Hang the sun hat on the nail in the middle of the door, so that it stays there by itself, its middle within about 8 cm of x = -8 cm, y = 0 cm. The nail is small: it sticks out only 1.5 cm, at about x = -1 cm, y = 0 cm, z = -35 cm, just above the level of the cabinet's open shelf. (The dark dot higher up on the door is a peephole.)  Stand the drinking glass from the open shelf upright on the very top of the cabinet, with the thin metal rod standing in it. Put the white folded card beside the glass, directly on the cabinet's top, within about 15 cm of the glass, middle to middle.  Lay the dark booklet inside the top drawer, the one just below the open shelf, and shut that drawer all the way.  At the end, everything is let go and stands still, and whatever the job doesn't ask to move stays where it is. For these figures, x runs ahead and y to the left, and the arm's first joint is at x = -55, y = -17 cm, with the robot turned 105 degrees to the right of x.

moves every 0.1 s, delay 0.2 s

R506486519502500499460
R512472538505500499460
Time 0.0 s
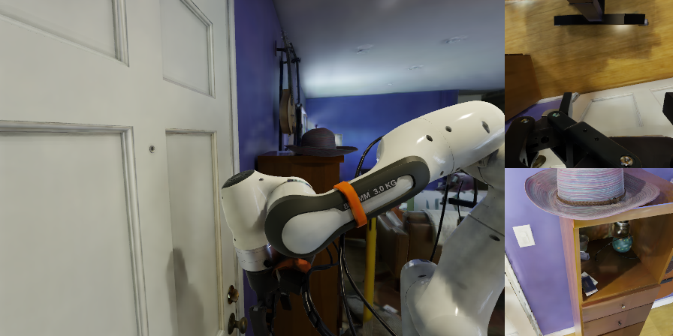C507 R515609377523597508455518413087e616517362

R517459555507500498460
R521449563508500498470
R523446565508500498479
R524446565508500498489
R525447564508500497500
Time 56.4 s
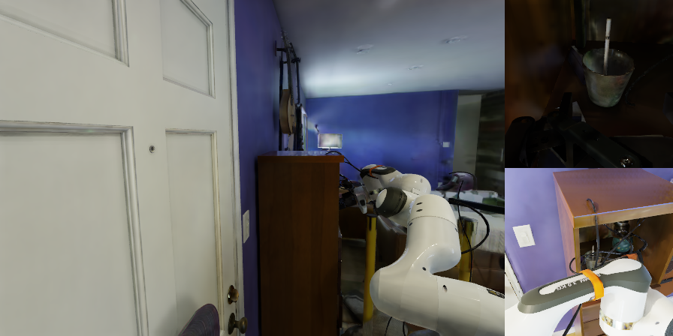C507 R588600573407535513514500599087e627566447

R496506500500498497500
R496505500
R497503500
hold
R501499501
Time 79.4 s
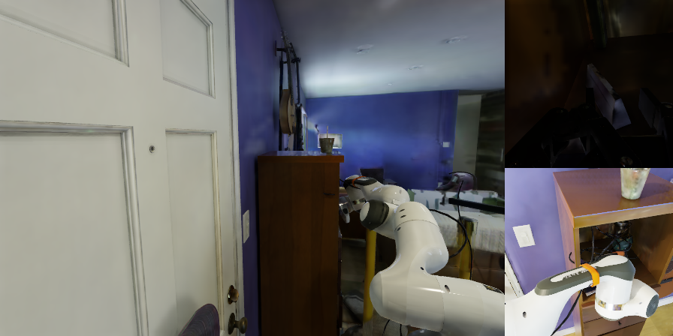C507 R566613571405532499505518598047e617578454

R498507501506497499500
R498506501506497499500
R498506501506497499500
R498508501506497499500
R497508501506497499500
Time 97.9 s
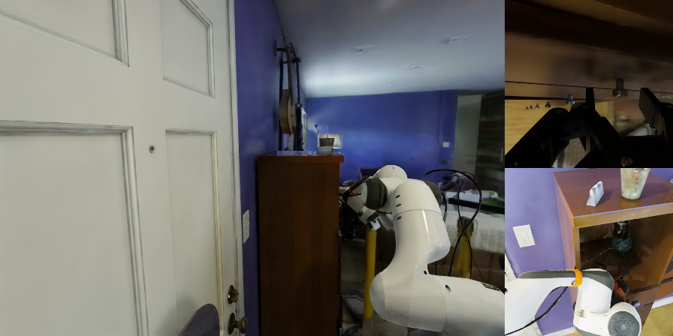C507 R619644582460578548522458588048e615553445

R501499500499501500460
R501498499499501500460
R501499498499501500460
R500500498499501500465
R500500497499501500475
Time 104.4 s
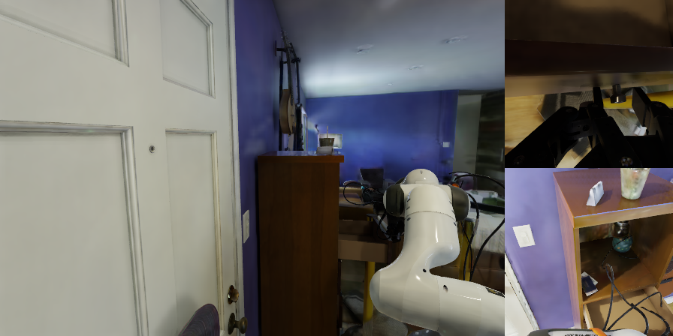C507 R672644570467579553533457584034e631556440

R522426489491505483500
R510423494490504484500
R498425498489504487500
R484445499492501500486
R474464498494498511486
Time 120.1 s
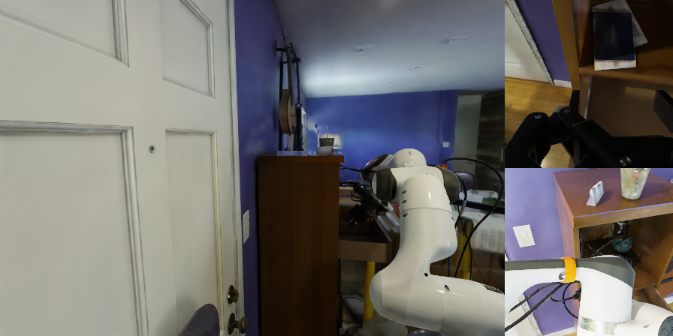C507 R614615551431572508511500599073e620543436

R500501502
R500501502
R501501502
R493504504500499502500
R486507506500499503500
R480509507500498504495
R480510507500499503495
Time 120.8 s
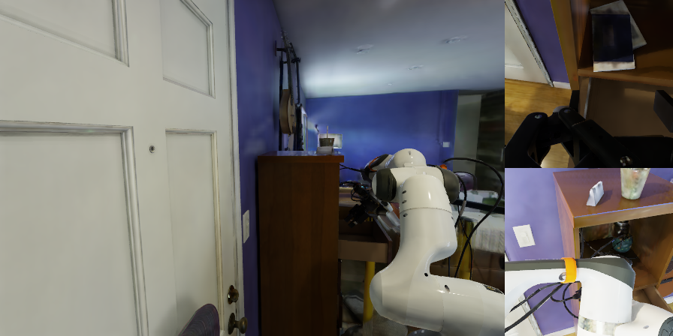C507 R613615551431571508511500599073e620544436

R482508507500499503500
R488505505
R491503504
R493502504501500502500
R492501504
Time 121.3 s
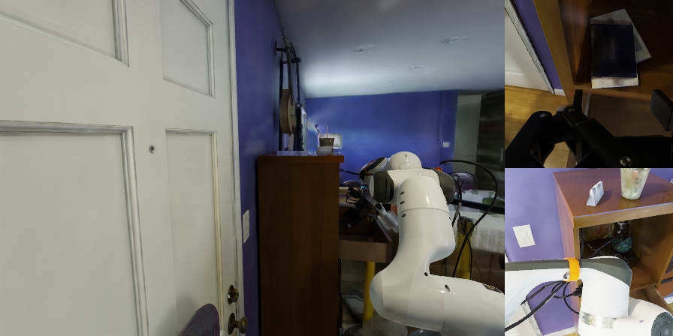C507 R607619553428569507510500600068e618545438

R490502504501500502500
R489503503500500502500
R490504503
R493503502
R496502501
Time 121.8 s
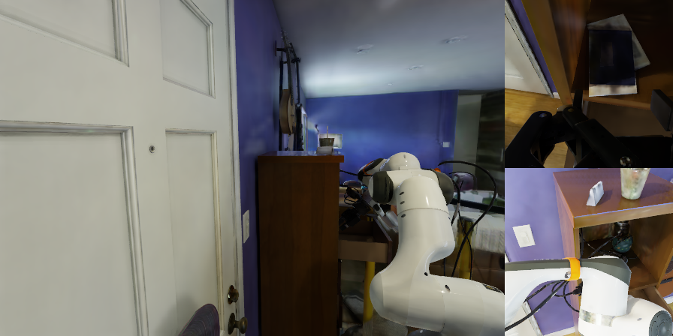C507 R604620554427568507509500600068e618546439

R498500501
hold
hold
hold
hold
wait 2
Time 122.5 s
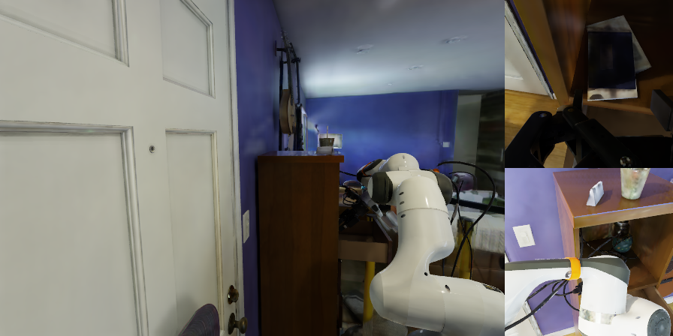C507 R603620555427568507509500600068e618546439

hold
hold
hold
hold
hold
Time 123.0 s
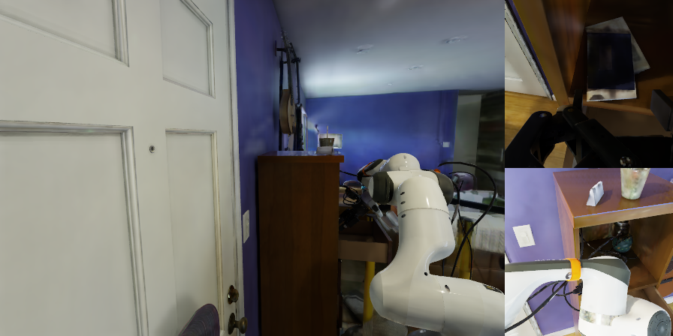C507 R603620555426567507510500600068e618546439

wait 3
R495502500500500501500
R491504500
R490504501
R489504501
R490503502
R490503502
R490502502501500501500
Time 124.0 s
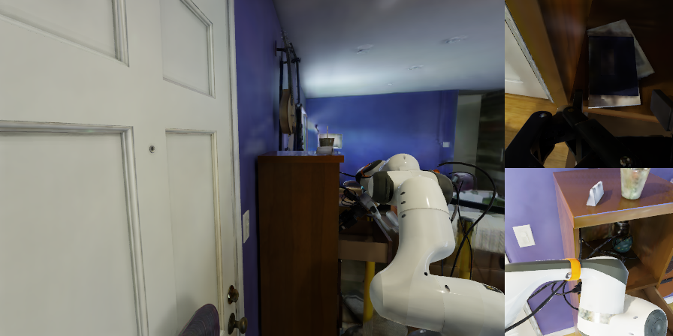C507 R600621554426566507510500600068e618546439

R490504501
R490505501
R492504500
R494503500
R496502499
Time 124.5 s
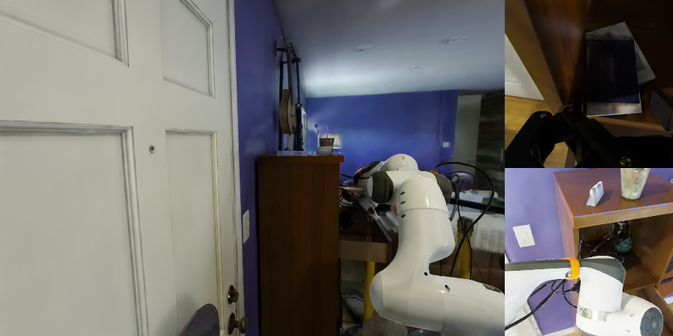C507 R598623555425566507510500599068e617546439

R496502499
R496502499
R496502499
R497502499
R498502499500499500460
R499502498500499500460
R500503498500499500460
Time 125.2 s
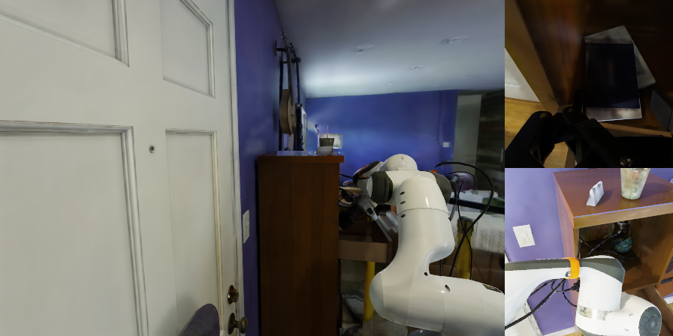C507 R597622556425565508510500599064e617546439

R502502497500499499460
R502503497500499499460
R502503497499499499460
R502503497499499499460
R502503497
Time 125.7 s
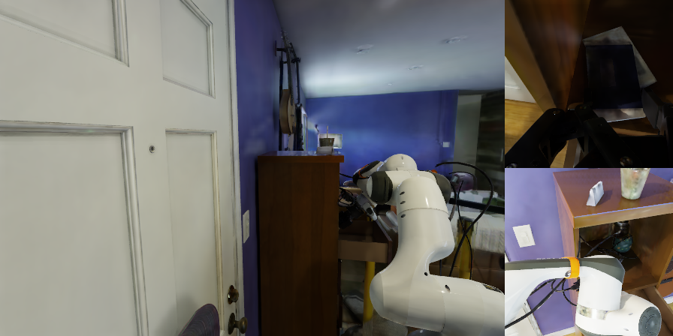C507 R596622556424565508510500599052e617546439

R502503497
R502503497
R502503497
R502503497
R502503497
R502503497
R502503497
R502503497
R502503497
R502503497
R502503497
R502503497
R502503497
R502503497
R502503497
R502503497
R506497498499501499490
R510491499499502499490
R523485502500506499490
R536479504500510499490
R546477506501517499490
R550475508502523500490
R535477506502519502490
R530479503502521502490
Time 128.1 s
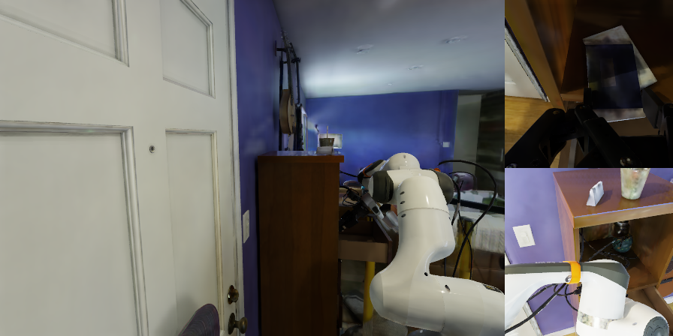C507 R607621557428567514519499598052e618545438

R528480504502523502490
R530482506502527502490
R531482504502528502490
R531482504502529502490
R530483504502529502490
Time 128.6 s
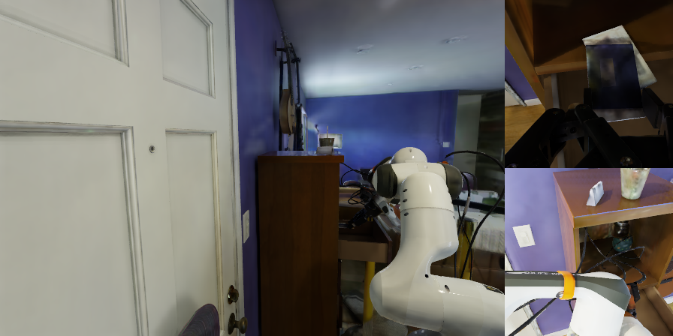C507 R621619559435568534543497590052e619539432

R528485505502529502490
R526488506501529502490
R522493510500529502490
R518498514499528503490
R508509518498526503490
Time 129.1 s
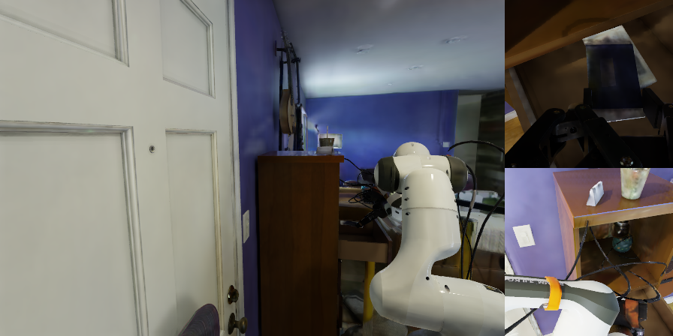C507 R634619562451568555571495570052e616533427

R499519521497524503490
R495520521497520503490
R492527521498517503490
R491531521498516503490
R492532520499514503490
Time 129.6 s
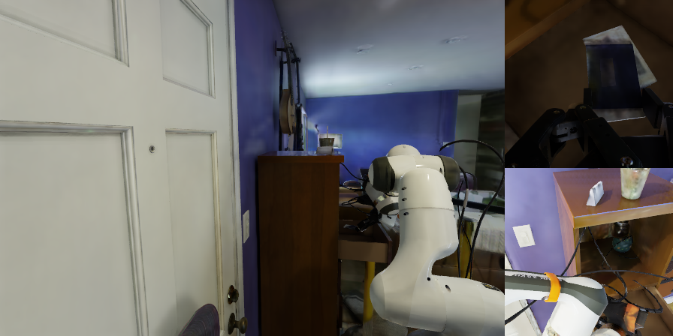C507 R636629566468571563588498547052e612534429

R494523518499512503490
R496518517501510503490
R498512517502509503490
R499509518503508503490
R499507518503507502490
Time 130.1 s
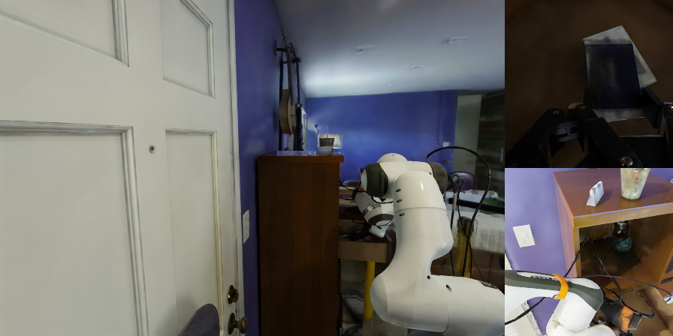C507 R633642568475574563593499538052e610539435

R499505519503506502490
R499502519503505502490
R499500519504505502490
R499499519504505502490
R499499519504504502490
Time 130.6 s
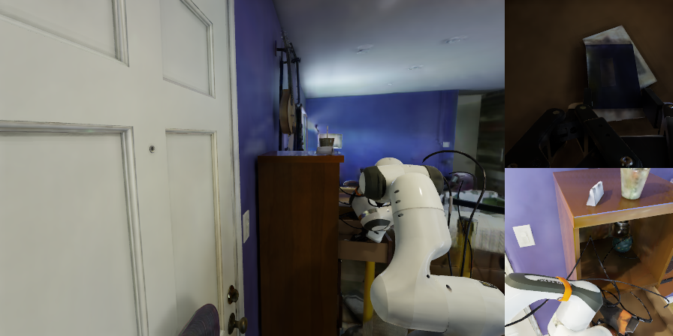C507 R633648568478575563594499533052e610541437

R499499519504504502490
R500497518504503502490
R500496517504503501490
R500495516504503501490
R500495516504503501490
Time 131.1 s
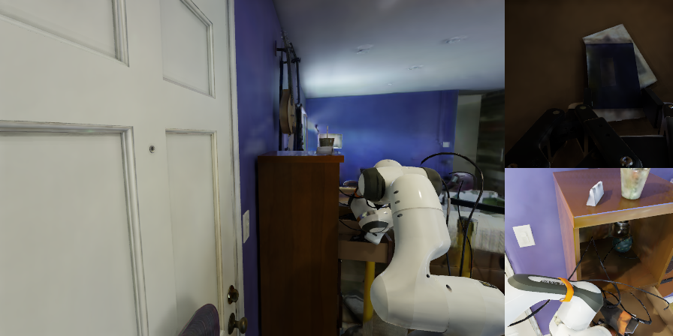C507 R633650569480575564595500531052e610543438

R500494515503502501490
R500494515503502502490
R500494513503502502490
R500495510503502501490
R501496506
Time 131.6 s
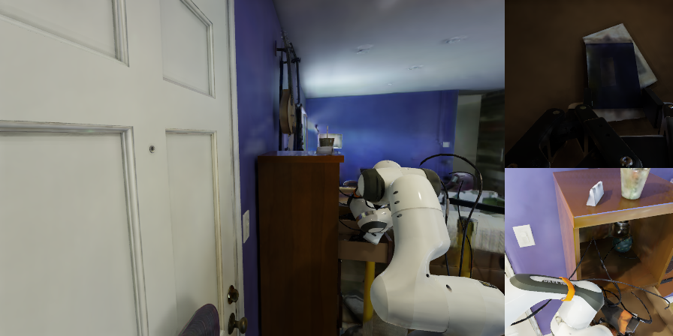C507 R632650571480574565596499530052e610544439

R501498502
R502499499
R502499498
R501499498
R499499498
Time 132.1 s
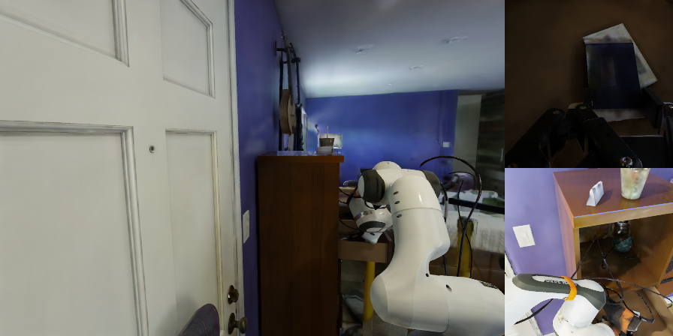C507 R633649573481572567596499528052e610545440

R497499499
R497500499
R498500498
hold
hold
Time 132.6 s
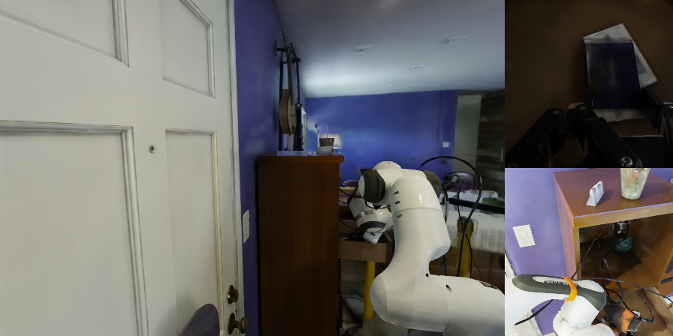C507 R633649573481572567596499528052e611545440

hold
R500500498499499500522
R500500498499499500522
R500500498499499500522
R500500498499499500515
R500500498499499500507
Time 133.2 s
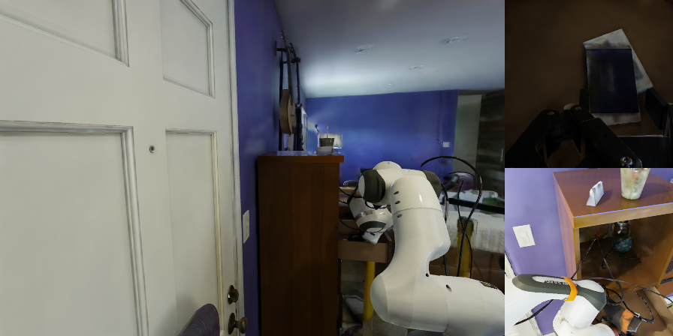C507 R633649573481572567596499528063e611545440

hold
R499500498
R498500498
R498499499
R498499499
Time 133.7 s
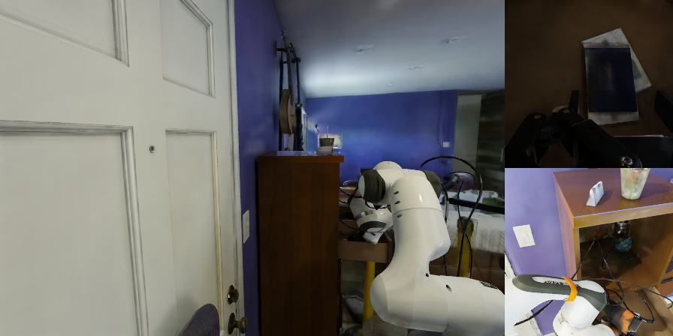C507 R633649573481572567596499529074e611545440

R498499499
R499499499
R502475495500501501495
R505452491500501501495
R507432487500501501492
